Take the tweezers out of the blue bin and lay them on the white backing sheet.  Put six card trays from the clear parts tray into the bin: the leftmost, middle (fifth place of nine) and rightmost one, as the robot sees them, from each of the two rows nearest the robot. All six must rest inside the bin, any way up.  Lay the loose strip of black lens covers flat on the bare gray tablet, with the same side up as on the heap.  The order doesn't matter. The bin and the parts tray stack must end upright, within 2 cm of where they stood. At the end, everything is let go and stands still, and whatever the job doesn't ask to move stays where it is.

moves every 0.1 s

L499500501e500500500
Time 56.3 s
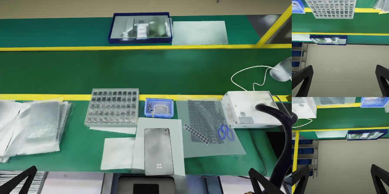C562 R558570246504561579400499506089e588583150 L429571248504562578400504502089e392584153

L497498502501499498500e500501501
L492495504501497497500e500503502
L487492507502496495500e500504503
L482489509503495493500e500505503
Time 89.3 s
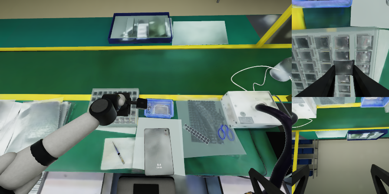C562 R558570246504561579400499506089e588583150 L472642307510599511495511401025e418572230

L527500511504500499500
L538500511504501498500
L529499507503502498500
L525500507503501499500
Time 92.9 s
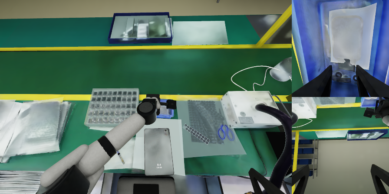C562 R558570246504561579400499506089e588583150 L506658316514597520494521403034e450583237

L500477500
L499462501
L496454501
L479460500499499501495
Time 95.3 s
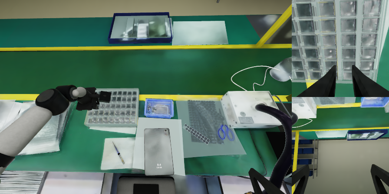C562 R558570246504561579400499506089e588583150 L434640311514599504498504400022e406568223

L466502493496499500500
L470501493497498500500
L479501494497499499500
L487507495498499500500
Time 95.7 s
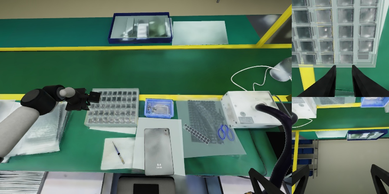C562 R558570246504561579400499506089e588583150 L424640310513599501499501400022e404567222

L491511495498499502500
L493512496498499502500
L493510498499500502500
L498508498499501502500
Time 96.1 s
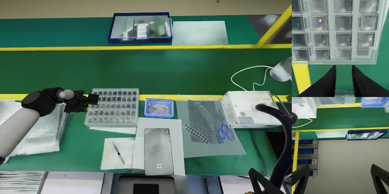C562 R558570246504561579400499506089e588583150 L420644309511599500500500400022e404568222

L500508499
L500508499500500502500
L501509499
L501508498499500502500
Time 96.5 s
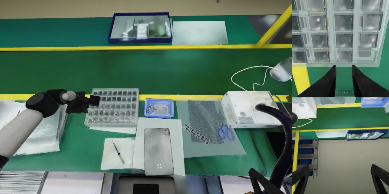C562 R558570246504561579400499506089e588583150 L420647309509600500499500400022e405569222

L501505498
L501502499
hold
hold
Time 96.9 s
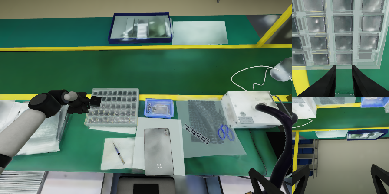C562 R558570246504561579400499506089e588583150 L421648309508600500499500400022e406570223

hold
hold
L500505498500499502495
L501509497500500503495
L503507498
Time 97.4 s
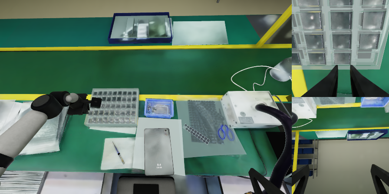C562 R558570246504561579400499506089e588583150 L420650308505600499500499400017e406570223

L503506500
L502507501500500501500
L502507500500500502500
L501507499
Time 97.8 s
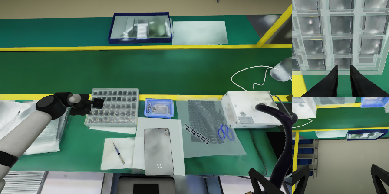C562 R558570246504561579400499506089e588583150 L421652309503600499500499400017e407571223

L501507499
L501506500500500501500
L501505500
L501503500
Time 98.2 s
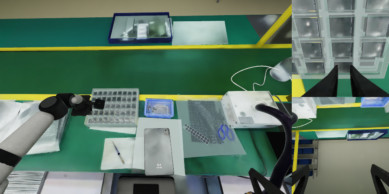C562 R558570246504561579400499506089e588583150 L421653309502600499499499400017e408572224

L500502499
hold
hold
hold
hold
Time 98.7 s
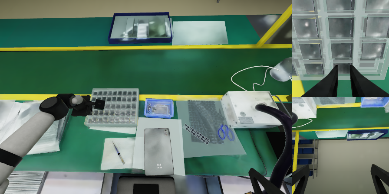C562 R558570246504561579400499506089e588583150 L421654308502600499500499400017e408572223

L499500500500500500511
L499500500500500500511
L500500500500500500506
hold
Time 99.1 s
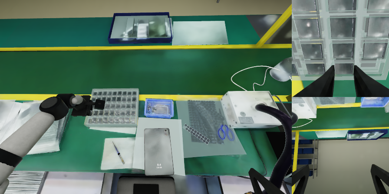C562 R558570246504561579400499506089e588583150 L421654309502600500500500400027e408572223

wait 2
L500501500
L500502500
L500503500500500501500
L500504500
L500505499
L501505499500500501500
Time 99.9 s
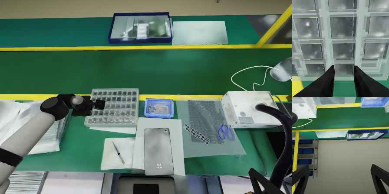C562 R558570246504561579400499506089e588583150 L421654309501600500499500400027e408573224

L501504499
L501503499
L501503499500500500495
L501503498500500500495
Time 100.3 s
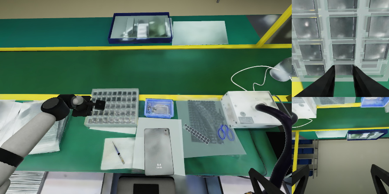C562 R558570246504561579400499506089e588583150 L421655309501600500500500400025e408573224

L501502499500500500495
L500502499500500500495
L501502499500500500495
L501500500500500500508
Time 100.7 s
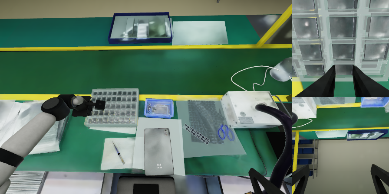C562 R558570246504561579400499506089e588583150 L421655309501600500500500400024e408573224

L501498501
L501494501
L501490501
L500491501
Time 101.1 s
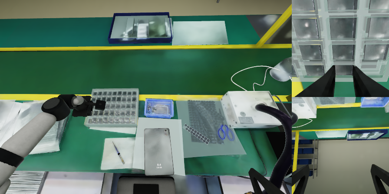C562 R558570246504561579400499506089e588583150 L421655308500600500500500400024e408573224

L500493501
L499494501
L499494501
L499494501
L499494501
L499495502
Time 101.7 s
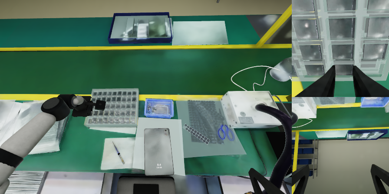C562 R558570246504561579400499506089e588583150 L421654308500600499500499400024e408572223

L499496502
L500497501
hold
hold
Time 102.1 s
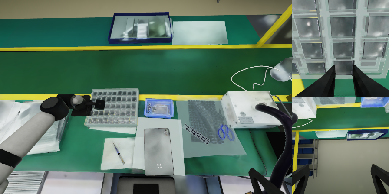C562 R558570246504561579400499506089e588583150 L421653308500600500500500400024e407572223

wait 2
L500490501
L500481501
L509472503502501500500
L518469502503501499500
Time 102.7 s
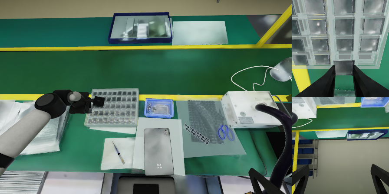C562 R558570246504561579400499506089e588583150 L424645309501600501500501400024e406569223

L529482502502501498500
L532494504502501499500
L537502503502502499500
L544503504503503498500
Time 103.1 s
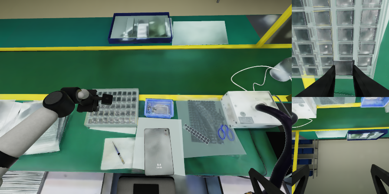C562 R558570246504561579400499506089e588583150 L436641310504600503499503400024e408568224

L542502506504502498500
L539502506504502499500
L540502506503502499500
L541502506503502499500
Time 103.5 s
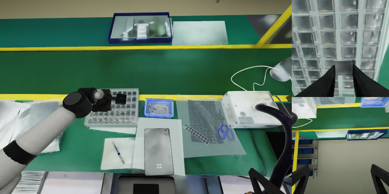C562 R558570246504561579400499506089e588583150 L451642311506600506498506400024e413570227

L540501507504502499500
L539501507504502499500
L539500507504502499500
L539501506504502499500
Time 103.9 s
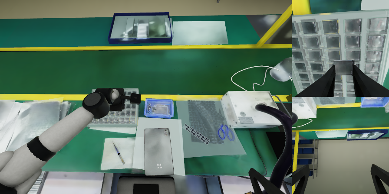C562 R558570246504561579400499506089e588583150 L466642312509599510496510401024e420573231

L538501507504501499500
L538501507504501499500
L539501506504502499500
L540502506504502498500
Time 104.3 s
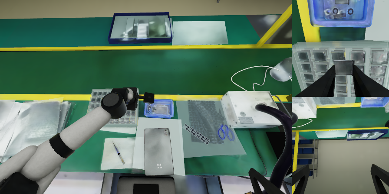C562 R558570246504561579400499506089e588583150 L481642314511598514495514401024e428575234

L539502506504501498500
L538501505504501499500
L539505504503501499500
L539509504503501499500
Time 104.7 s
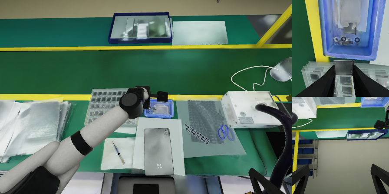C562 R558570246504561579400499506089e588583150 L495642317513597518494519402024e438577237

L538509504503501498500
L527516503
L516522502
L507524501
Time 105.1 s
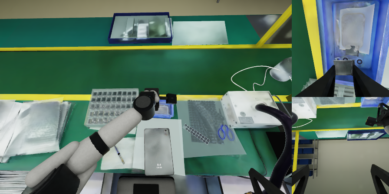C562 R558570246504561579400499506089e588583150 L504648317514597519494520402024e447580237

L505520501
L507512501
L506509501
L504509502
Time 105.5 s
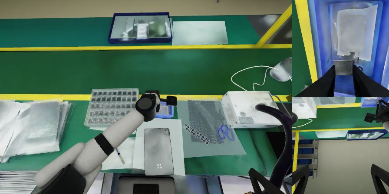C562 R558570246504561579400499506089e588583150 L505652318514597519494520402024e450582237

L502511501
L503511500
L504510501
L504509501
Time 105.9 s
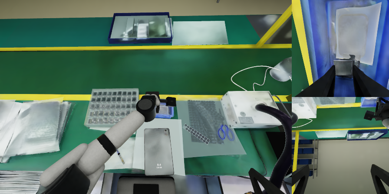C562 R558570246504561579400499506089e588583150 L505656318514597519495520402024e451583237

L503507501
L503505500501501500514
L502503500501501501509
L502502500
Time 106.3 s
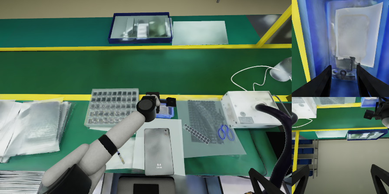C562 R558570246504561579400499506089e588583150 L506657318514597519494520402034e452583237

L502502500
L502502501
L502502500
L501502499
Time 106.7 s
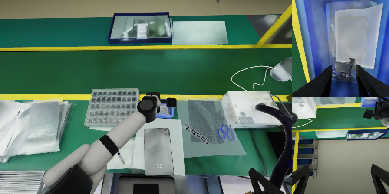C562 R558570246504561579400499506089e588583150 L506657318514597520494521402034e452583237

hold
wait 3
L500488500
L500475500
L498460500
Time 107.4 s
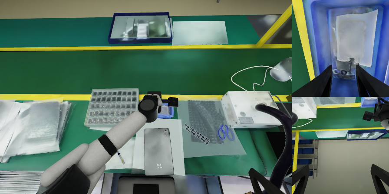C562 R558570246504561579400499506089e588583150 L507652317514597520493521403034e450582237

L494450502
L480464498498499500495
L468481492497499500495
L459494488495497501495
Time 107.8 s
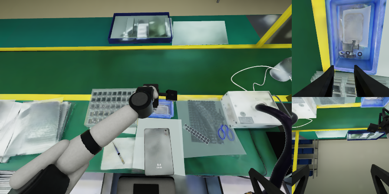C562 R558570246504561579400499506089e588583150 L501638316515597519493521402028e440577237

L458500487494497501495
L462500487495498501495
L463501486495499501500
L474502490496499500500
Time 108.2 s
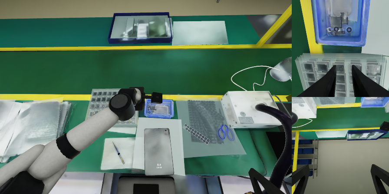C562 R558570246504561579400499506089e588583150 L486638312513598514495515401022e428575234

L474502490496498500500
L471501487495499500500
L464502485495499500500
L471504490496498500500
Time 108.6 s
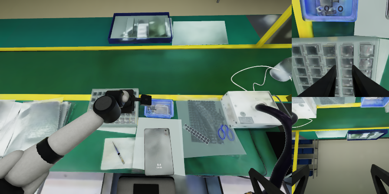C562 R558570246504561579400499506089e588583150 L475639309512599511497511401022e420574231

L474503489496498500500
L473501486495499499500
L464501485494499499500
L471502490496498500500
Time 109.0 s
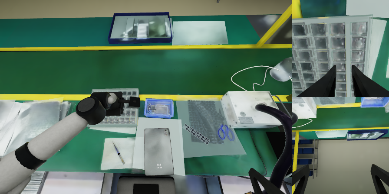C562 R558570246504561579400499506089e588583150 L463639305512599507498507400022e413572227

L475502489496498500500
L477501486495499499500
L471501487495499500500
L474501490496498500500
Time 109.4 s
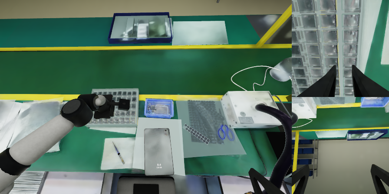C562 R558570246504561579400499506089e588583150 L453640301511599503500503400022e407570223

L486506492497499500500
L492510494498500501500
L493512494
L492510495498500502500
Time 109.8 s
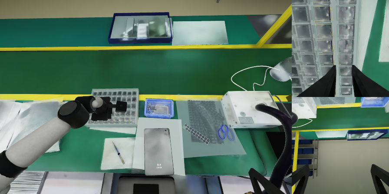C562 R558570246504561579400499506089e588583150 L451642300511599501500501400022e406571222

L491509497498499503500
L495508498
L498507499500500502500
L501509498
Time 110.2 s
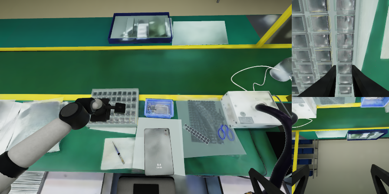C562 R558570246504561579400499506089e588583150 L449645299508600500500500400022e406571222

L502509498499500501500
L500506499
L500502500
hold
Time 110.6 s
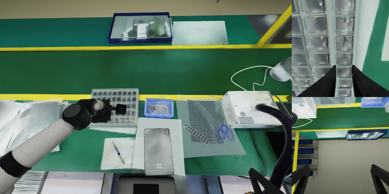C562 R558570246504561579400499506089e588583150 L449647299507600500500500400022e407572222

hold
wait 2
L501505499500500502495
L501509498500500503495
L502508498
